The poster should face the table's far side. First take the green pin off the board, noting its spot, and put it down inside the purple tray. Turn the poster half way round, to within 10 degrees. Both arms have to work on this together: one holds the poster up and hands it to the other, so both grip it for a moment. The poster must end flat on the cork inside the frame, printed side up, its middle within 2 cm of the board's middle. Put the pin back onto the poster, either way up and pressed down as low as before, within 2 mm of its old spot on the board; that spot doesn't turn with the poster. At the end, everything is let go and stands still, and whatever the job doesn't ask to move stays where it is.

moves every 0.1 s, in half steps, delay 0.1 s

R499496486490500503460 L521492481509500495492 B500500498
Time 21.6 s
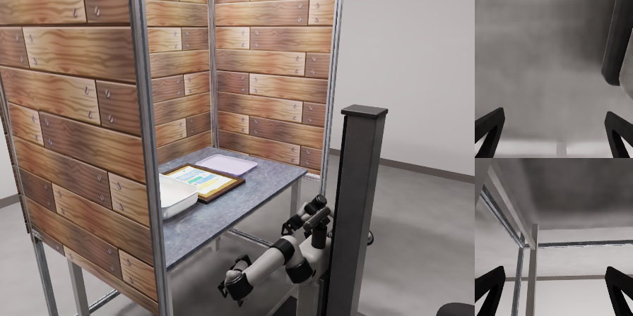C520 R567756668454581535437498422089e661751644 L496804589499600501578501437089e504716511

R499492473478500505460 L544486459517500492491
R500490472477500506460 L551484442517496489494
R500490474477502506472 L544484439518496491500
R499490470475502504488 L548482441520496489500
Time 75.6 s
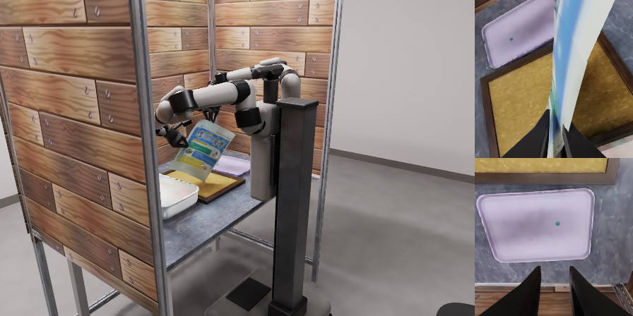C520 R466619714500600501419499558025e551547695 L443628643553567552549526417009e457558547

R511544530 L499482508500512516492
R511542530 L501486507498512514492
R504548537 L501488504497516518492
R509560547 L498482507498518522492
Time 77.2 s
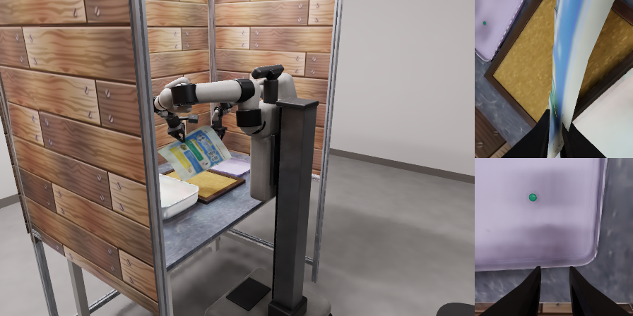C520 R472656740501600500420501559025e545568703 L439623643528591530503531405009e458552550

R494494499 L496494508495528532493
R494494499 L494502505495526532493
R496494501 L495504504495528532493
R496494501 L495506504497528531493
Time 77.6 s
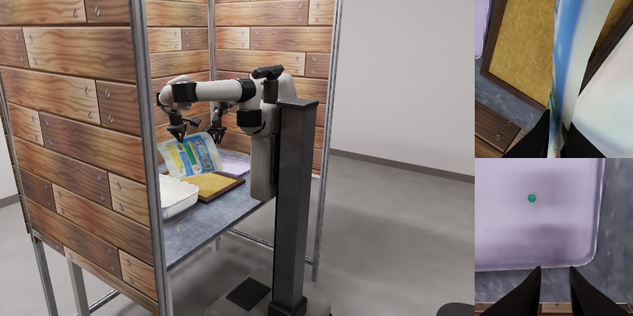C520 R471656740501600500419501559025e545568703 L436623643510597522480524405009e458550552

R496494498 L497510503497526531493
R497496500 L496512501495526532493
L494510502495526532493
L493506503497526531493
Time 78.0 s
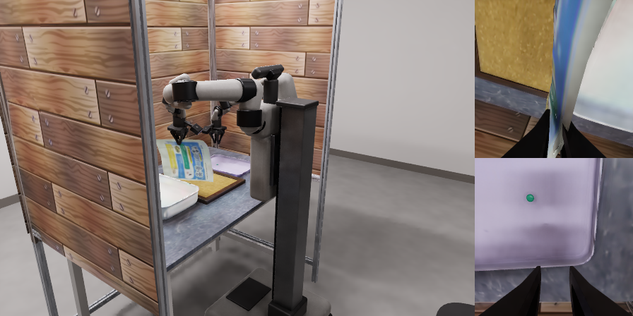C520 R471655740501600500419500559025e545568703 L434626643490598518459513410009e458549553

L495506504495526529493
L502518509493520523493
L510532515492514519493
L523540528490508513493
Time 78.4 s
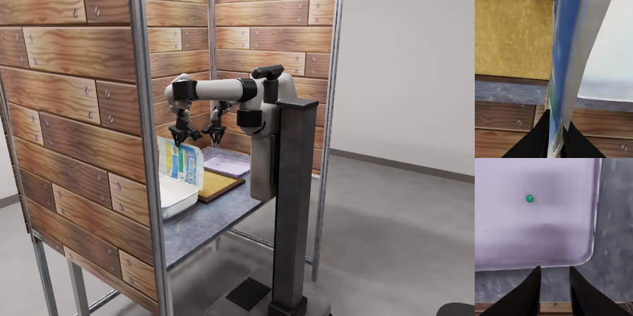C520 R471655740500600500419500559025e545568703 L432629644472594517445498417009e457550556

L533542538486504508493
L541538551485504507493
L545534556485504510493
L545532556483502511493
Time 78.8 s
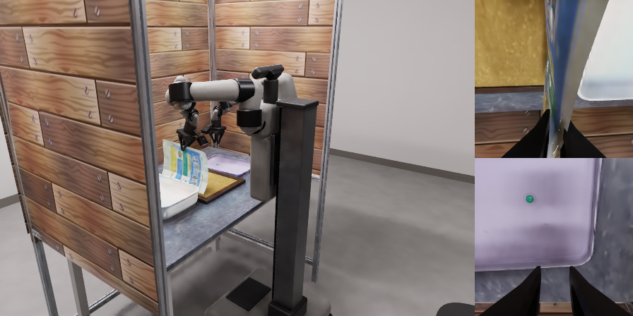C520 R471655740500600500419500559025e545568703 L438637653464593508445485418008e452554567

L547534555482502509493
L545536553482502509493
L547540552482502509493
L544546549481502508493
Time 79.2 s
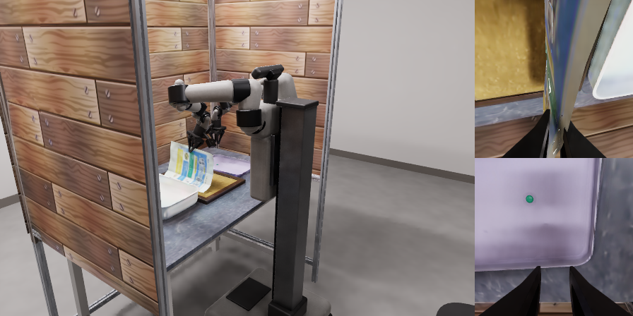C520 R471655740500600500419500559025e545568703 L444642662457590497447472420008e449559582

L543550547482504509493
L542554543482502509493
L540556540482502509493e531520599
L532558536485504510493e538512595
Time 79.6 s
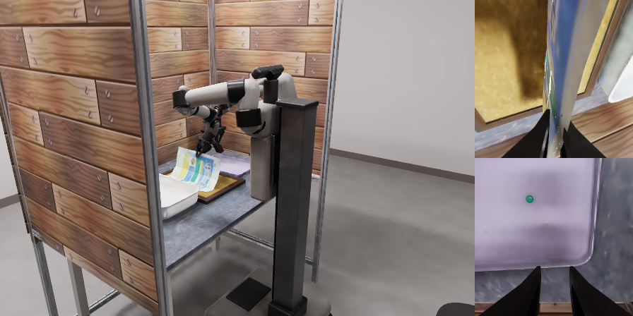C520 R471655740500600500419500559025e545568703 L451653670451586485450458425008e450566600

L529548533486504508493
L521526526493502503493
L516530513493502503493e529504546
L512532508491502505493e536498548
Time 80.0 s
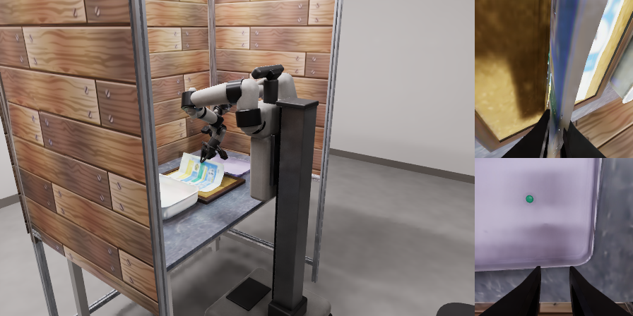C520 R471655740500600500419500559025e545568703 L455662675446581479451449429008e456570614

L512528511492502506493
L514510517
L509514508496500501493
L504516502e528492529
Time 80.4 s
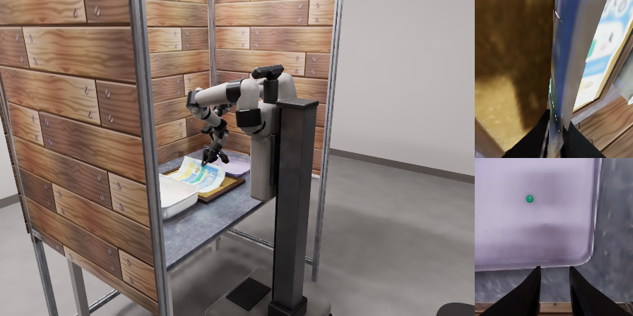C520 R471655740500600500419500559025e545568703 L456666677443578475453444432008e460571620

L507516502496502501493e532488530
L508506509497504503493
L507504515
L507510505498500501493
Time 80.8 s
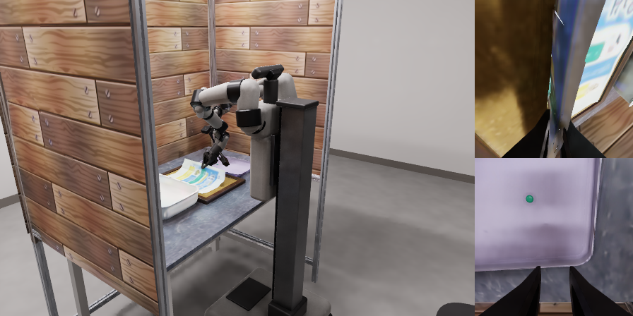C520 R471655740500600500419500559025e545568703 L456669677441576473454441433008e464571624

L508512504496500501493e523496520
L507512502e526494523
L507502505
L506496508
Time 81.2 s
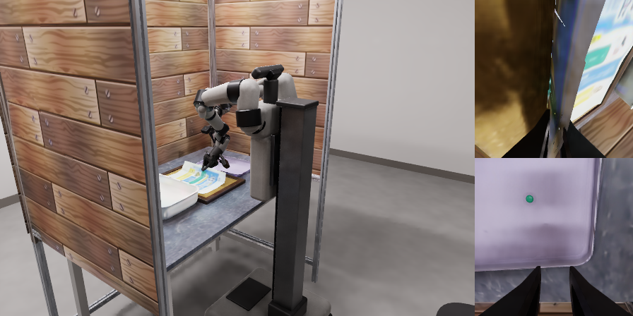C520 R471655740500600500419500559025e545568703 L456672676441575470455439435008e467571627

L504496505
L504498502
L504498502
L504498502
L503498503
hold
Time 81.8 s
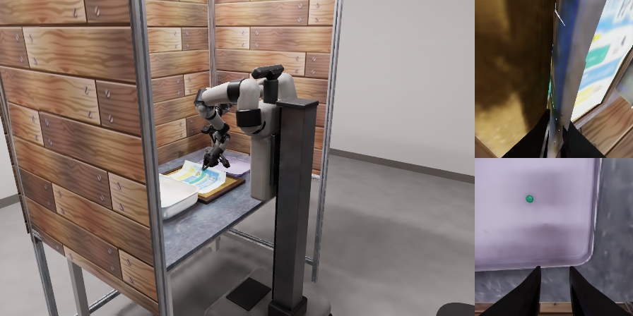C520 R471655740500600500419500559025e545568703 L456672677441575471455439435008e467571627

hold
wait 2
L500498500500502500523
L500498500500502500523
L500498500500500500518
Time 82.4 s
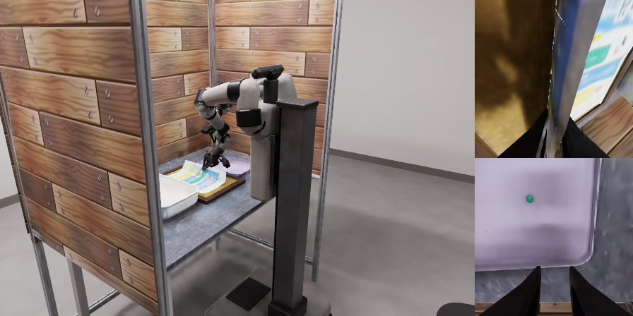C520 R471655740500600500419500559025e545568703 L457672677441575471455439435019e468571627

hold
hold
hold
hold
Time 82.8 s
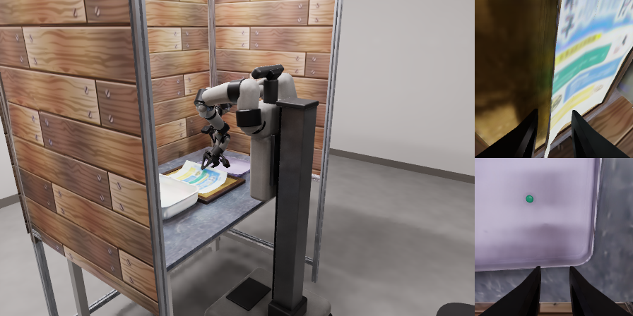C520 R471655740500600500419500559025e545568703 L457672677441575471455439435029e468570627

L512482506
L526466513
L534454516
L533454515e531458513
L517450505509500495500e519438492
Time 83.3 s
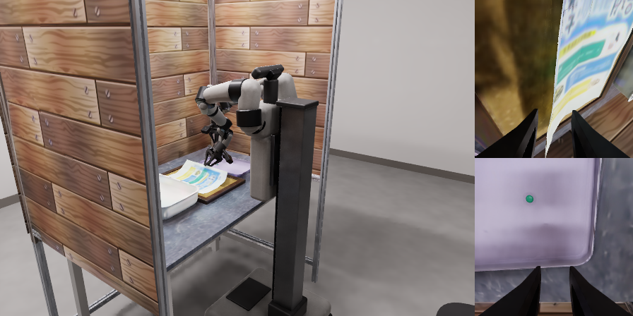C520 R471655740500600500419500559025e545568703 L461666679442576471454440435029e469567627

L505444503521502491500
L482446481527498486500
L458450467530494483500
R503508487 L447462450527494483500
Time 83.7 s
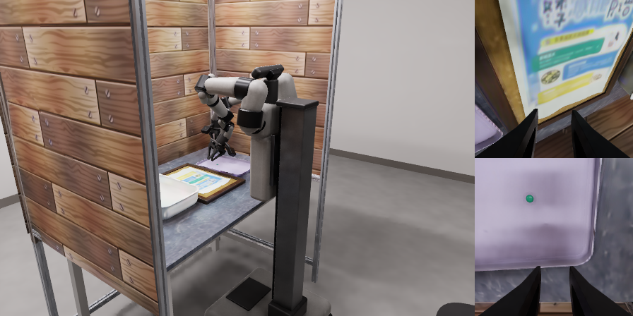C520 R471655740500600500419500559025e545568703 L464657678449584484447454429029e469555621

R504518476 L443472446526494484500
R506522475 L451482452520496489500
R507522477 L452482454521496491500
R508524475 L454482450524498488500
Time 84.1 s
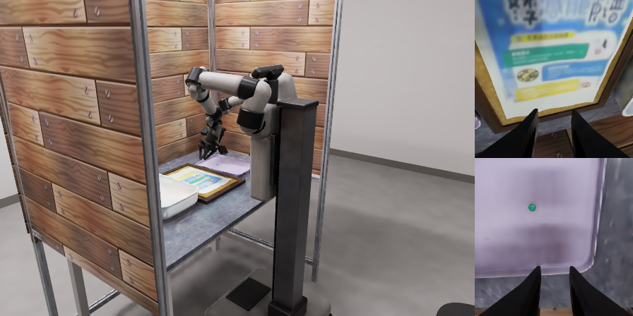C520 R470657737500600501419499558025e545568703 L456654668459591496444472422029e462546604

R509526472 L453484448520496489500
R511528476 L450482451520496489500
R510528474 L457482447523500487500
R510526474 L457484447518498488500
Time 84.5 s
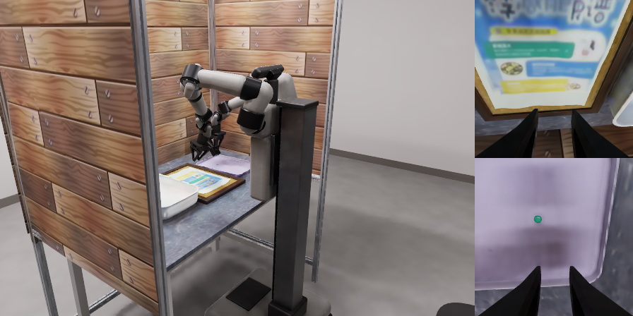C520 R470661732499600501419499558025e545569703 L449651659468594510442489419029e460542589

R510526477 L456482445515496490500
R508528478 L459480446517498492500e503498418
R510530477 L458480441515498493500e505500417
R508534478 L454484437512498493500
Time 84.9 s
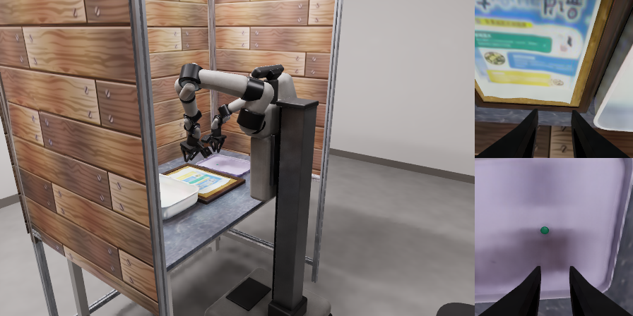C520 R471667728500600501419499559025e545571703 L439647647475594522443504418029e461541572

R505534483 L460486437511498491500
R506534488 L461484442509498492500
R508524494 L466482464507498499500
R510520502 L473486470506498501500e505510458
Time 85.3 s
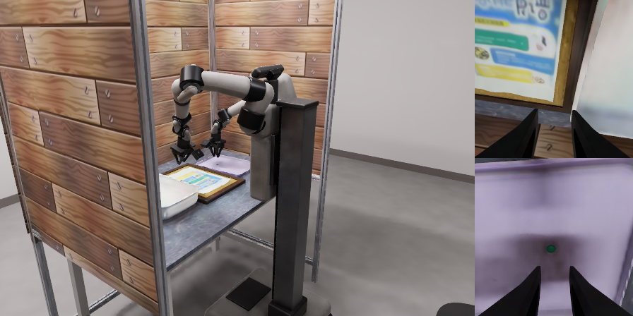C520 R471671725499600500418499558025e544574704 L434646638481594527443512419029e463541562

R508518504 L478488469506500498500e503514456
R507520499 L478492466506496495500
R506516501 L485498471503498495500
R506514501 L484496477
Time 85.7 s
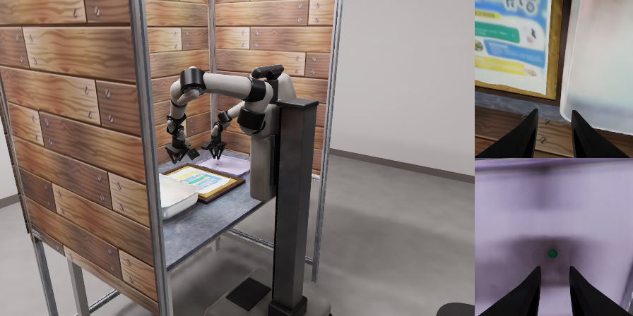C520 R471674725500600500419500558025e544575704 L431644633482593531443516419029e464542556

R504510502 L487496480502498499500
R503510500 L488498482
R504508502 L487496484503498500500e502508480
R506508501 L490496485e501508479
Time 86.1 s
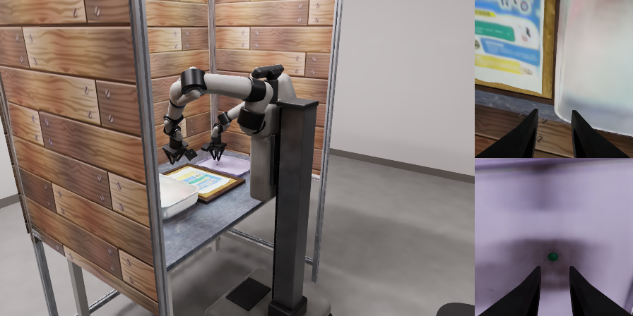C520 R471676725500600500419500558025e543576704 L429643630483593532444518419029e465543554

R504506502 L492498483502498499500
R504508502 L497500487500500497500
R504506502 L494498492
R504504502 L495496497
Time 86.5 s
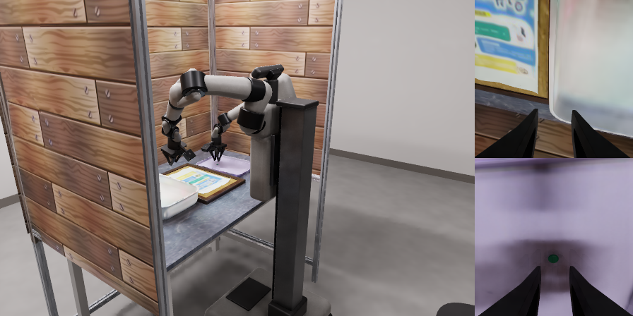C520 R471677726500600500419500558025e543577704 L428643628484593533444519419029e465544551

R504502502 L495496497
R504502502 L496498495
L496498495
L496498495
hold
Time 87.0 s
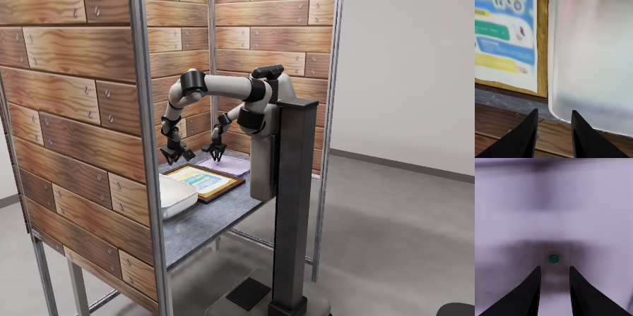C520 R472677726500600500419500559025e543577704 L427643628484593533444519419029e465544551

hold
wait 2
R502504499
R502508499
R502510499
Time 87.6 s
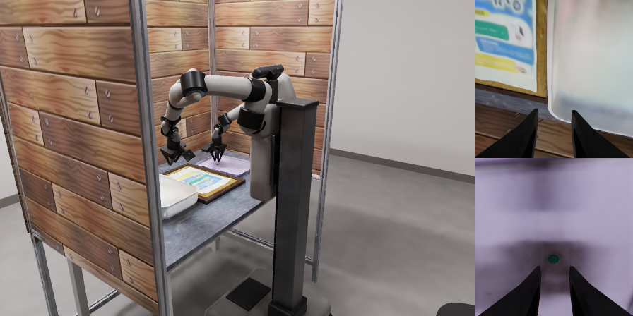C520 R472678726500600501419500559025e543577704 L427643627484593533444519419029e466544551

R500510497
R499510498
R499508498
R499508498
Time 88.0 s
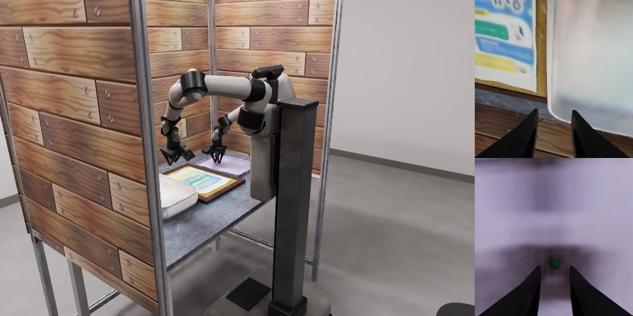C520 R472680726501600501419500559025e542579704 L427643627484593533444519419029e466544551

R499508498
R497506497
R496504498
R496502498
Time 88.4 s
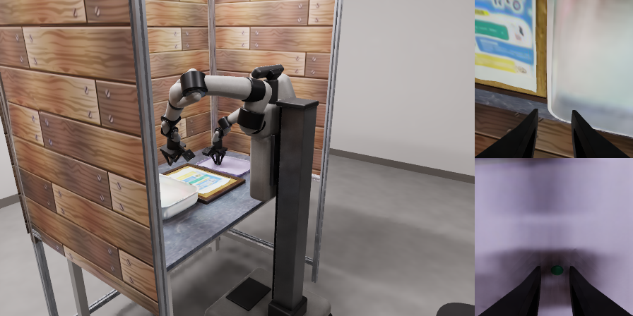C520 R473682726501600501419500559025e542580704 L427643627484593533444519419029e466544551

R496500498
R500500500
hold
R502498499
hold
R499498498498500501482
R497496500498500501482
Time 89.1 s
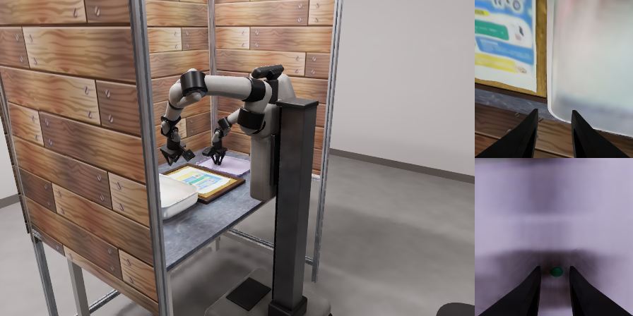C520 R472683726501600501419500559015e542580704 L427643627484593533444519419029e466544551

R497496500498500501492
hold
hold
hold
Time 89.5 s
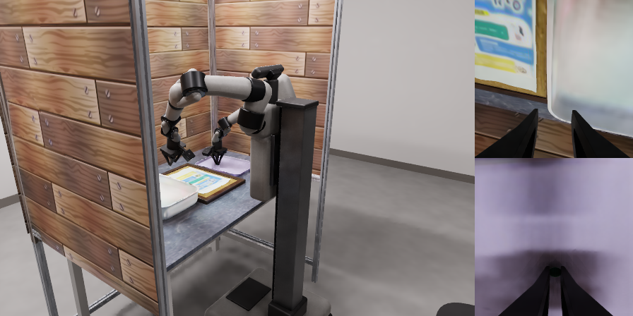C520 R472683726500600501419500559009e542580704 L427643627484593533444519419029e466544551

R500484500
R500472500
R492438493
R480408485
R460428473
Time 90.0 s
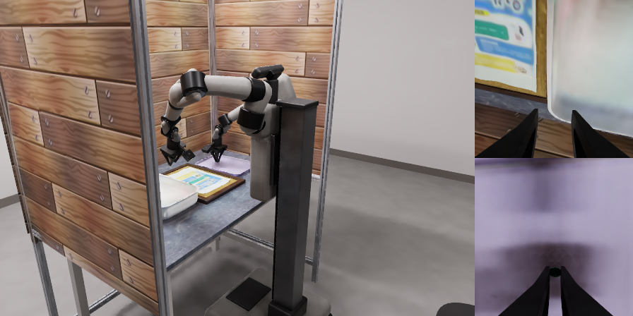C520 R471676725500600500419500559009e543577704 L427643627484593533444519419029e466544551

R450462463
R450488450
R443490446
R441490452
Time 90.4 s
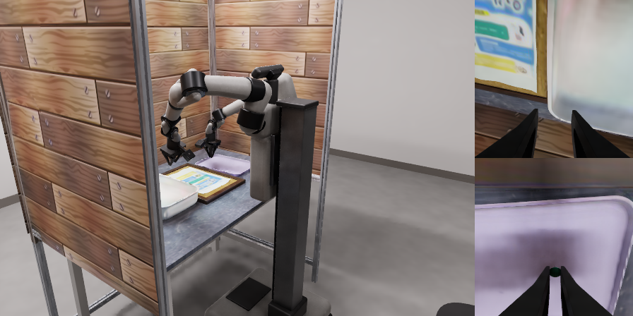C520 R461669718500600501419499558009e537574702 L427643627484593533444519419029e465544551

R445492454
R443492451
R443494451
R444492453
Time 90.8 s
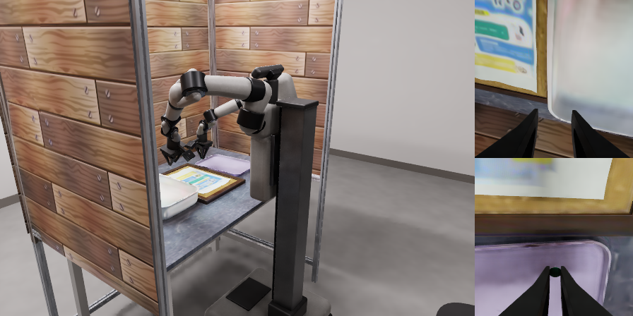C520 R450668709500600501419499559009e528577698 L427643627484593533444519419029e465544551

R444494450
R444492456
R446492456
R466494468
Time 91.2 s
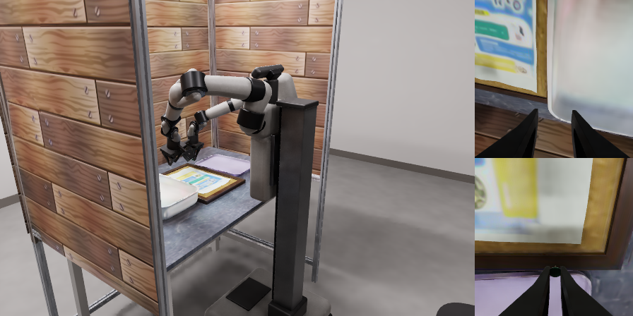C520 R440667702500600501419499559009e520579694 L427643627484593533444519419029e465544551

R474496474
R477496480
R477494480
R477494475
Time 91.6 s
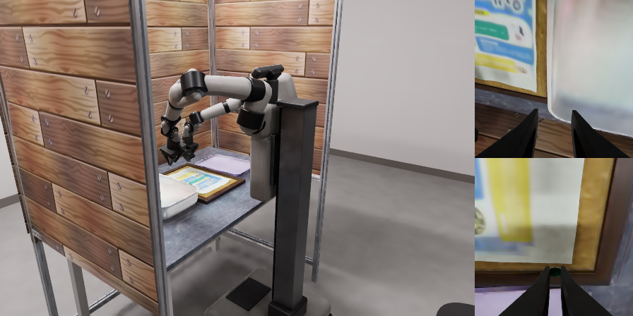C520 R435667697500600501419499559009e515580690 L427643627484593533444519419029e466544551

R482494484
R488494489
R490494490
R490494490
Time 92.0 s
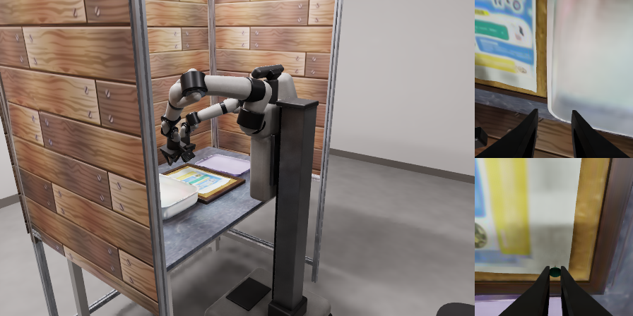C520 R431667694499600500419499558009e512581688 L427643627484593533444519419029e466544551

R490494490
R490496490
R492496491
R495496494
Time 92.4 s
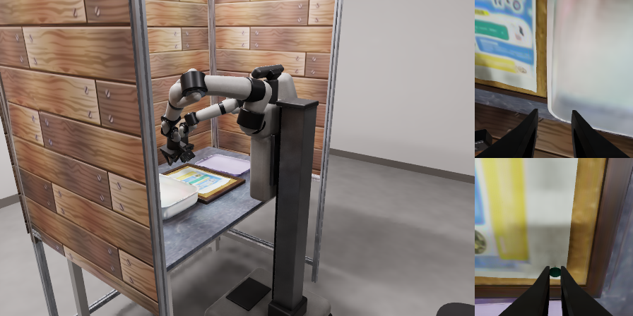C520 R430667693499600500419499558009e511581686 L427643627484593533444519419029e466544551

R497494497
R499494498
R500494497
R500494497
R500494497
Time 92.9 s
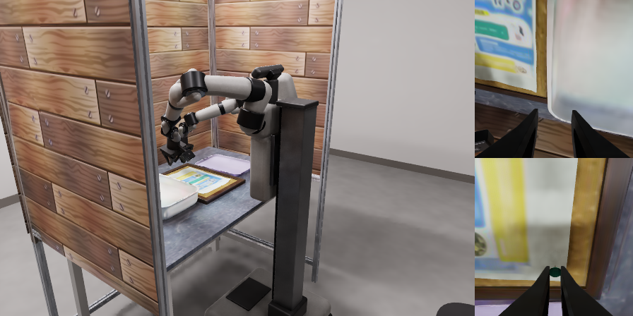C520 R429667693500600500419499558009e510581686 L427643627484593533444519419029e466544551

R499496498
R499496498
R499496498
hold
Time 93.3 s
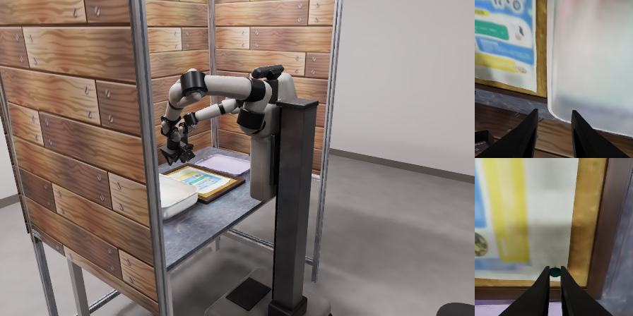C520 R429667692500600500419500559009e510581686 L427643627484593533444519419029e466544551

hold
R500502500
R500506503
R498510501
R501510502
R501510502
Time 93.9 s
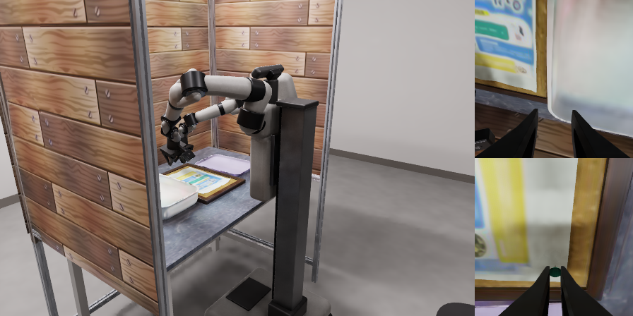C520 R429668693500600500419500559009e510582686 L427643627484593533444519419029e466544551

R500510503
R500512503
R497508500
R496508501
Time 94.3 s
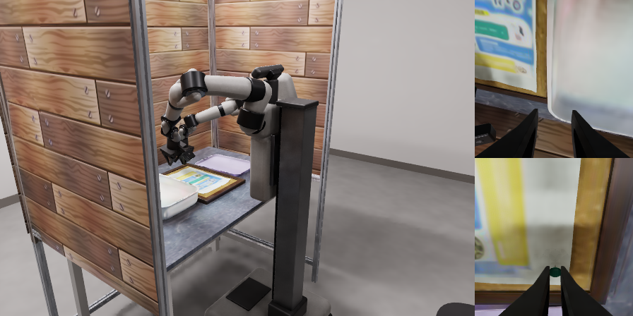C520 R430670693501600500420501560009e510583686 L427643627484593533444519419029e466544551

R496510501
R498512501
R498510501
R496508501
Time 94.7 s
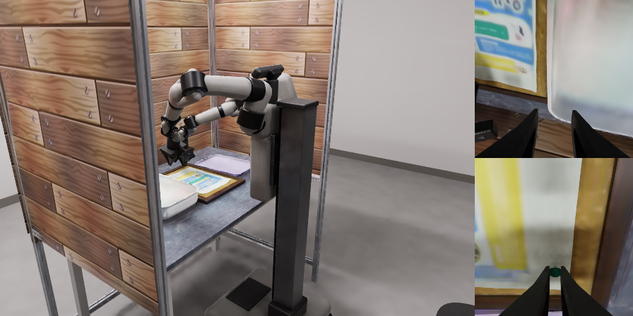C520 R430672693501600500420501559009e509584685 L427643627484593533444519419029e466544551

R496510501
R496510498
R499508498
R497508500
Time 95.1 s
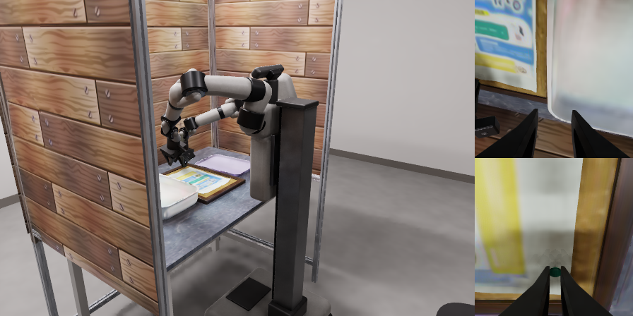C520 R430674693501600500420501559009e509586685 L427643627484593533444519419029e466544551

R497508500
R497510500
R497506500
R497508500
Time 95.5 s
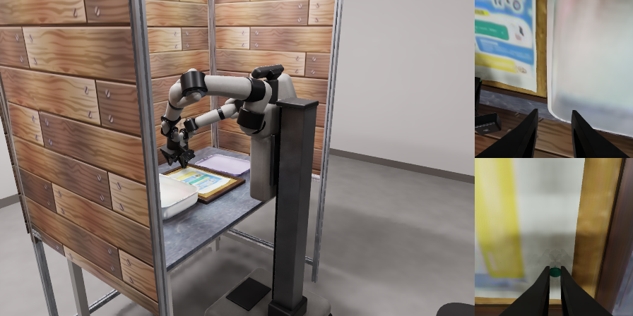C520 R430675693501600500420501559009e509586684 L427643627484593533444519419029e466544551

R497510500
R497512500
R497508503
R497506500
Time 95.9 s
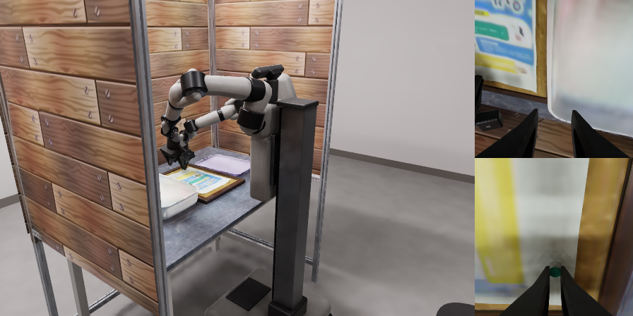C520 R430677693501600500419501559009e508588684 L427643627484593533444519419029e466544551

R497508503
R497510503
R497508503
R497506503
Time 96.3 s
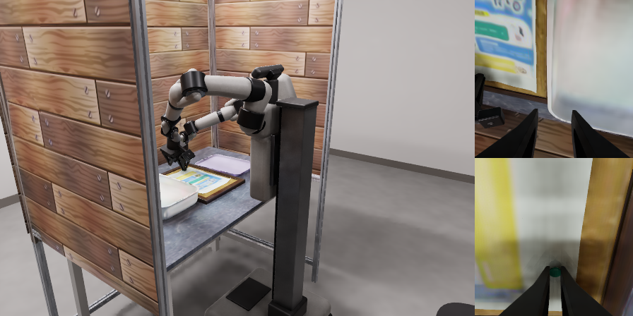C520 R430679693501600500419501559009e508589683 L427643627484593533444519419029e466544551

R497504503
R498504501
R497504503
R497506503
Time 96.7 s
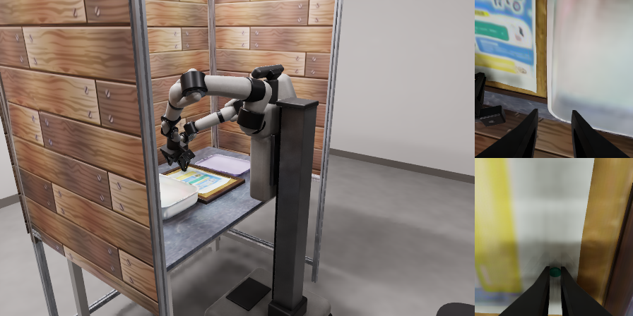C520 R430680693501600500420501559009e508589683 L427643627484593533444519419029e466544551

R498506501
R500506500
R500500500
hold
R500498500
hold
R500498500500500500507
R500498500500498500507
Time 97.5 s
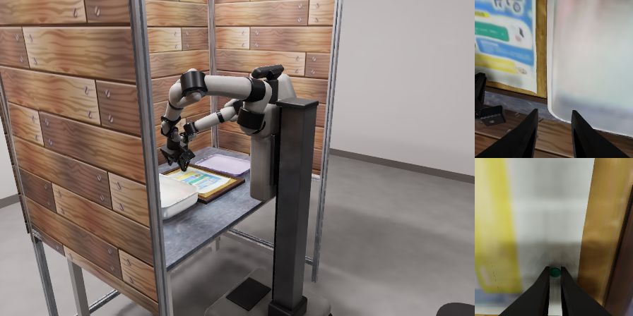C520 R429680693501600500420500559010e508589683 L427643627484593533444519419029e466544551

R500490500500498500506
R502482499
R500446500
R503418503
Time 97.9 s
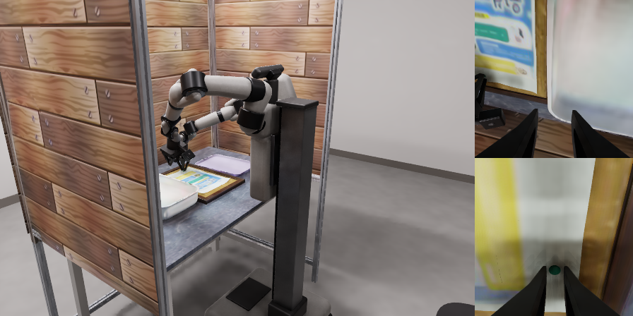C520 R429676692500600499419501558015e509586685 L427643627484593533444519419029e466544551

R522406518
R545416528
R564444541
R570466546
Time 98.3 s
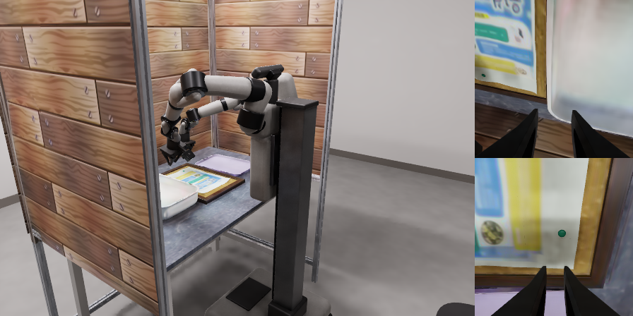C520 R435659694499600500418500557015e516576691 L427643627484593533445519419029e466544551

R564478538
R562478535
R558474533
R555476533
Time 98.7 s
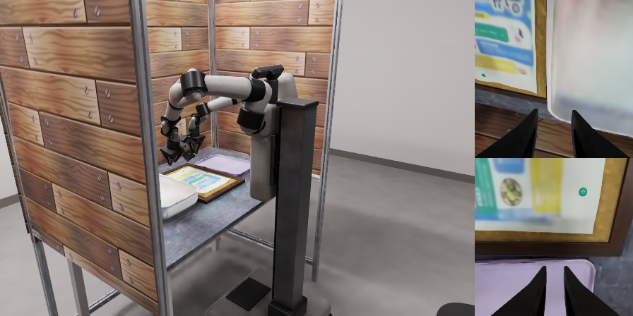C520 R446656700500600499419501558015e526571696 L427643627484593533445519419029e466544551

R536486522
R530488515
R527490509
R527488512
